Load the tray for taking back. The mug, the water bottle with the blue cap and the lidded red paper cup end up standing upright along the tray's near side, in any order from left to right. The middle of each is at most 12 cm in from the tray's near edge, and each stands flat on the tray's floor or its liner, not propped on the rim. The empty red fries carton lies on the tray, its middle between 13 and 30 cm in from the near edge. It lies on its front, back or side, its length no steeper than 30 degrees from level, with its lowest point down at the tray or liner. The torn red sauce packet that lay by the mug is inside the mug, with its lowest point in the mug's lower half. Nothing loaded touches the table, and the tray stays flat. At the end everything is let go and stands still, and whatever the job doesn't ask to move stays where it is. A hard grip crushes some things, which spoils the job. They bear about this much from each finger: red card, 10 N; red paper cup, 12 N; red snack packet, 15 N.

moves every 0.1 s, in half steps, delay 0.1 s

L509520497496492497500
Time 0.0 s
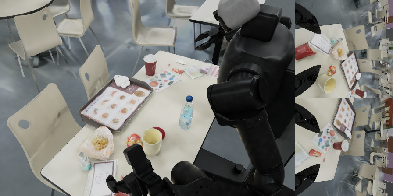C544 R568686560420558516518498598092e635679476 L477685357452558566581501558092e588667329

L518542493495486495500
L540580491490474488500
L553610485486464485500e597446505
L560618492489462482500e594420472
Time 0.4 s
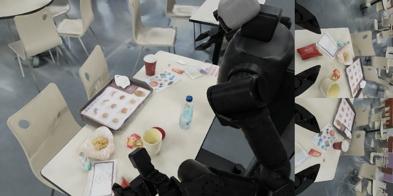C544 R568686560420558516518498598092e635679476 L480696355445564554571502570092e596665332

L570620486488466478500
L558598492491472480500
L547580496495478485500e524468488
L531556497496486489495e511478486
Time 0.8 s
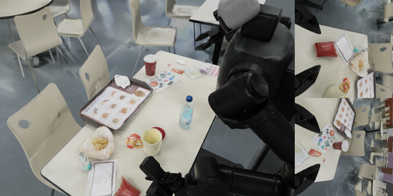C544 R568686560420558516518498598092e635679476 L490716352442573535552501585092e609654329

L525542498497490491495
L510520500499494496500
L506508501e501492492
Le500492490
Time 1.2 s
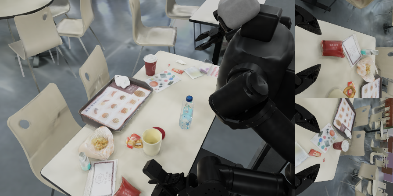C544 R568686560420558516518498598092e635679476 L494723351443577530546500589088e610652328

hold
hold
hold
hold
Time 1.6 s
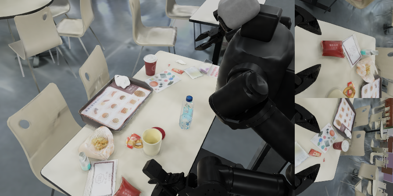C544 R568686560420558516518498598092e635679476 L494723351443577530546500589088e610652327

hold
L491516505
L480532511500502500500
L466550520e454518472
L457562525500504502500e443520466
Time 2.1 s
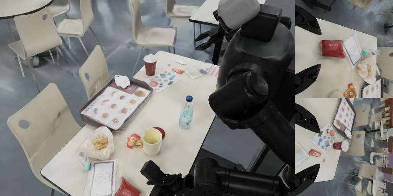C544 R568686560420558516518498598092e635679476 L491727352443577530547500588088e607654327

L463560524500504500495
L468550523500502500495
L473532517500500500495e460512483
L479522515e466502476
